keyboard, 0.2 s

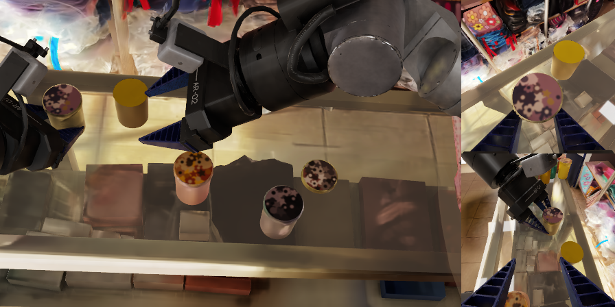R -49 621 404, -81 59 3, 4 0 100, 65. L -164 704 443, 48 60 64, 80 0 -60, 42. Camera 738, 7 87 49, 100 -8 0

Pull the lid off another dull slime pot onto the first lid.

L> d36 r4 s19 e7 x42
